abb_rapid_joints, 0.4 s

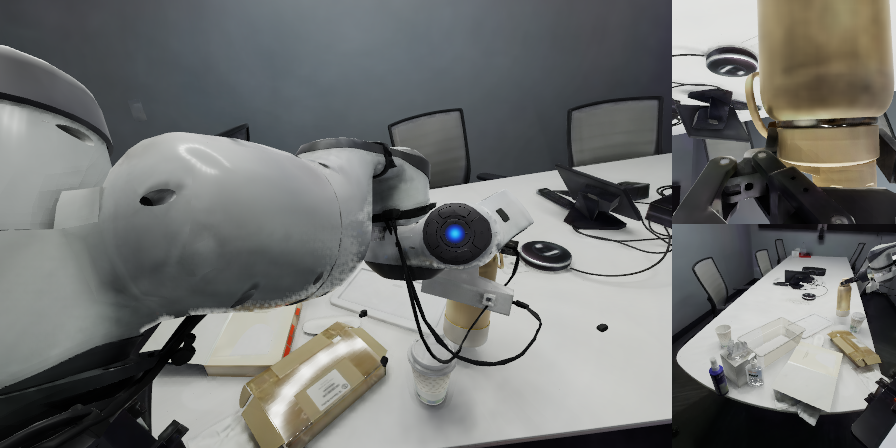R joints -76 69 56 -90 12 177 -78, 728 -428 276, 84 6 -54, -4 100 5, 68. Camera 118 -520 653, 72 51 -47, 52 -85 -12
MoveAbsJ [-75.9,68.9,56.0,-89.6,11.6,177.0,-77.5], vmax, fine, tool0;
g_MoveTo 68.4;

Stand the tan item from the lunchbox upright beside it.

MoveAbsJ [-70.8,77.0,54.9,-76.4,9.0,174.8,-80.2], vmax, fine, tool0;
g_MoveTo 28.3;
